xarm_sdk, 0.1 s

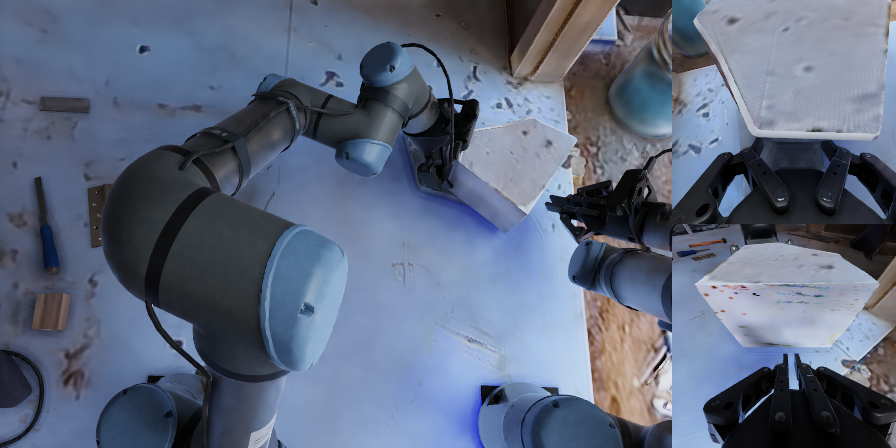R 399 -378 49, 42 62 -67, 83 -56 0, 12. L 474 -194 45, -17 -52 -84, -95 31 -1, 88. Camera 74 16 973, 29 2 -96, 3 -100 -1
right.set_servo_cartesian([399.1, -377.5, 49.2, -179.8, -48.2, 55.5])
right.set_gripper_position(113)
left.set_servo_cartesian([473.8, -193.6, 45.1, -179.6, -32.9, -108.4])
left.set_gripper_position(849)

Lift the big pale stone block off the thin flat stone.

right.set_servo_cartesian([398.3, -375.2, 46.4, -179.2, -48.1, 54.4])
right.set_gripper_position(116)
left.set_servo_cartesian([473.8, -193.6, 45.1, -179.6, -33.0, -108.5])
left.set_gripper_position(850)
